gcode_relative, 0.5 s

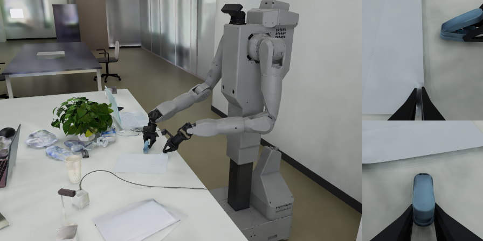R 625 -139 23, 41 57 -71, 81 -58 0, 28. L 562 6 42, 63 -33 -71, -47 -88 0, 7. Base. Camera 1139 1676 884, -36 -87 -34, -93 38 0

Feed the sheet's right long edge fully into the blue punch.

T1 G91 G1 X13.8 Y6.8 Z5.0 A-0.5 B-0.7 C10.4 S0.0
T2 G91 G1 X0.0 Y0.0 Z0.0 A0.0 B0.0 C0.0 S0.0
